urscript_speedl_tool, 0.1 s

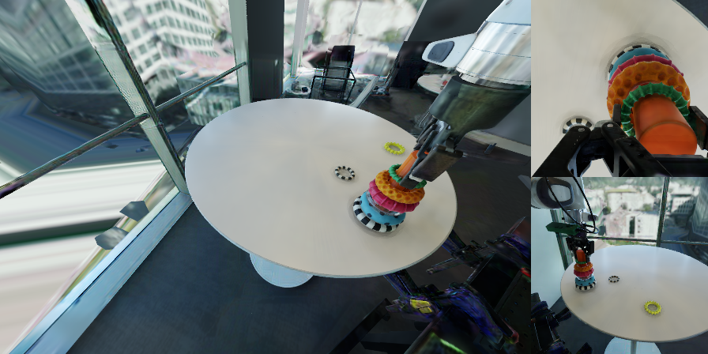R 285 229 230, 1 100 -1, -58 0 -81, 63. Camera 378, 1 72 69, 100 -1 0

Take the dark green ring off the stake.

speedl(in_tool([0.000, -0.004, -0.185, 0.00, 0.00, 0.00]), a=5)
rq_move(188)
